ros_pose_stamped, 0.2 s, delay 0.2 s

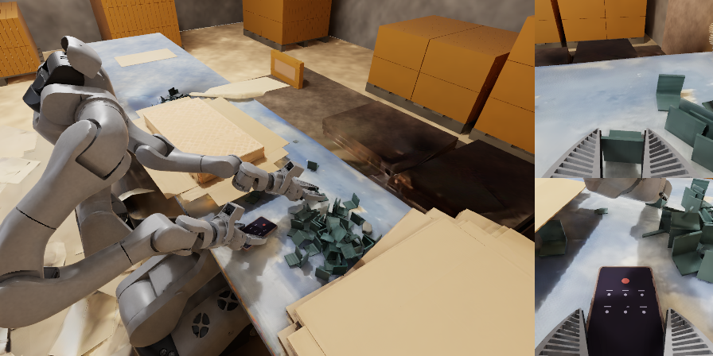R 317 -220 24, 70 24 -67, 33 -94 0, 88. L 633 -189 33, 85 -17 -50, -20 -98 0, 45. Camera -17 -832 839, 42 65 -63, 84 -54 0
right_pose: {position: {x: 0.3166, y: -0.2203, z: 0.0242}, orientation: {x: -0.902, y: -0.153, z: -0.399, w: 0.065}}
right_gripper: {position: 0.0877}
left_pose: {position: {x: 0.6326, y: -0.1893, z: 0.0328}, orientation: {x: 0.863, y: -0.085, z: 0.495, w: 0.051}}
left_gripper: {position: 0.0455}

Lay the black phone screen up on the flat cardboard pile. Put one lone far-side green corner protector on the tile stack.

right_pose: {position: {x: 0.3109, y: -0.2227, z: 0.0419}, orientation: {x: -0.902, y: -0.154, z: -0.399, w: 0.065}}
right_gripper: {position: 0.0687}
left_pose: {position: {x: 0.6322, y: -0.1839, z: 0.0778}, orientation: {x: 0.862, y: -0.089, z: 0.496, w: 0.053}}
left_gripper: {position: 0.0351}
